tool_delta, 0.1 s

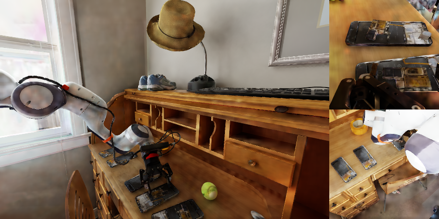R -17 440 488, 35 50 -79, -92 0 -40, 82. Camera 638, 0 19 98, 100 0 0

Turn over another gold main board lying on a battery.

R492501504500500500499
